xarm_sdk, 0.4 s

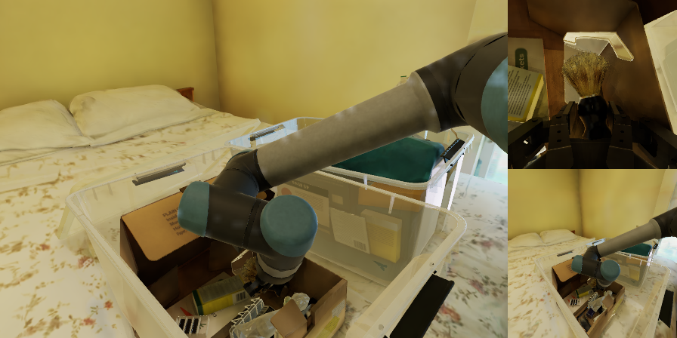R 529 402 -30, 44 -28 -85, -7 -96 28, 38. Camera 170 734 445, 70 -58 -41, -65 -76 -3
arm.set_servo_cartesian([529.3, 401.7, -30.3, 161.5, -26.4, 4.3])
arm.set_gripper_position(385)

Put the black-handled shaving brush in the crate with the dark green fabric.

arm.set_servo_cartesian([529.2, 401.2, -30.8, 161.6, -26.2, 4.3])
arm.set_gripper_position(0)
